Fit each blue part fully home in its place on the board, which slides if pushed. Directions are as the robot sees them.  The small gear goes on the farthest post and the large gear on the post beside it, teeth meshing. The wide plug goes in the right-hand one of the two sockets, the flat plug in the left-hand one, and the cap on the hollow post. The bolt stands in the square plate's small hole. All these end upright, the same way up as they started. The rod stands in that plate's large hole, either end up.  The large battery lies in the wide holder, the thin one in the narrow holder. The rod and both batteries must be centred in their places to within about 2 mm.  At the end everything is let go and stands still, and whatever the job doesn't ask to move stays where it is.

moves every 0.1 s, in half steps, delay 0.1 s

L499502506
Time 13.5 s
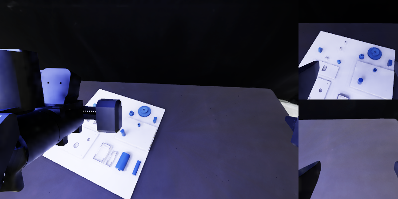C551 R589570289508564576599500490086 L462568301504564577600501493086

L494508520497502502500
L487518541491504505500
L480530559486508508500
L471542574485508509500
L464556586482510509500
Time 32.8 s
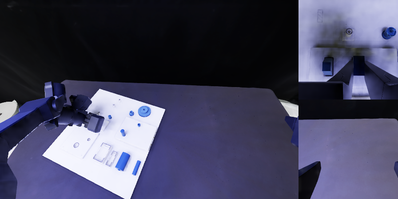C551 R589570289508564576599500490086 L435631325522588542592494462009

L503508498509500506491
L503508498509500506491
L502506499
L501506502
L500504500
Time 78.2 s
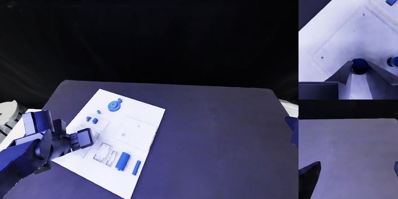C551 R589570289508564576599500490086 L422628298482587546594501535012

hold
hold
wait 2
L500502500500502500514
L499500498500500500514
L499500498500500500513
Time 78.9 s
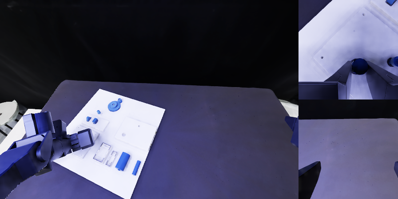C551 R589570289508564576599500490086 L422629298482587546594500535029

hold
L500486500500500500520
L500474500502500499520
L500466500502500499510
L500468500
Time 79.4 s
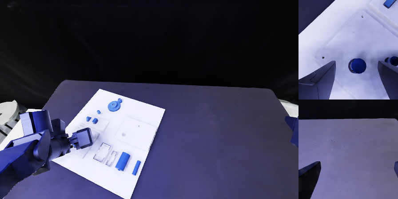C551 R589570289508564576599500490086 L422625298483587546594500535046

L500468500
L500468500
L500478500
L499490503
hold
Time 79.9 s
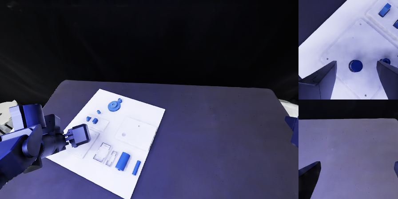C551 R589570289508564576599500490086 L422620298483587546594500535046

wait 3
L516502499498506501500
L559508497490522499500
L609518487480540498500
L648522470471556499500
L665522452468566501500
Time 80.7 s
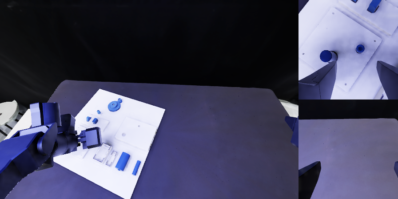C551 R589570289508564576599500490086 L441622296494592539599502511046

L658520433468568501500
L635514426470564504500
L601510431476552503500
L560504453485532502500
L521502480494512501500
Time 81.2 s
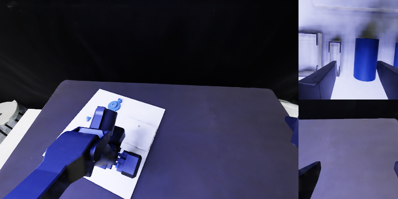C551 R589570289508564576599500490086 L471625281506598517593500463046

L504502495
L500500500
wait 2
L501508502
L499516503
L501520502
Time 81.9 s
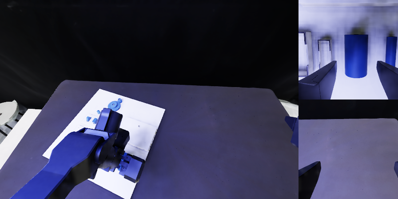C551 R589570289508564576599500490086 L471626281506598516593501462046

L501518502
L501516502
L499514503
L499512503
L501512502
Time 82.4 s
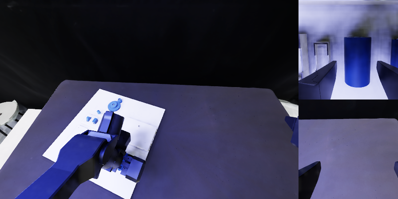C551 R589570289508564576599500490086 L471630281506598516593501462046

L500512500
L500508500
L500508500
L500508500
L500508500
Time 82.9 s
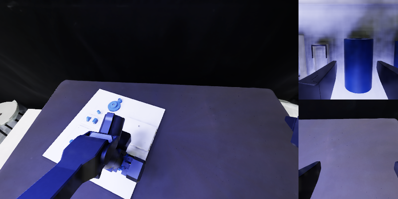C551 R589570289508564576599500490086 L471632281506598516593501462046

L500504500500498500460
L500502500500498500460
L499500498500498500468
L501500497498500501472
L499500498498500501472
